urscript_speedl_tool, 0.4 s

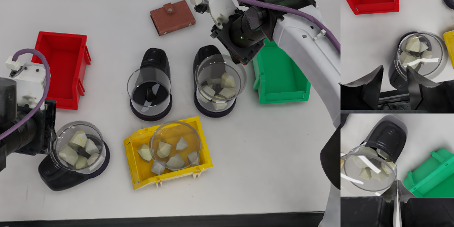R 140 722 410, -26 93 26, 64 -3 77, 3. L -252 696 229, 10 81 57, 99 0 -17, 40. Camera 868, 0 93 36, 100 0 0

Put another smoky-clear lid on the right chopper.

speedl(in_tool([0.000, -0.001, 0.000, 0.00, 0.00, 0.00]), a=5) # right
rq_move(255) # right
speedl(in_tool([0.000, 0.000, 0.000, 0.00, 0.00, 0.00]), a=5) # left
rq_move(136) # left
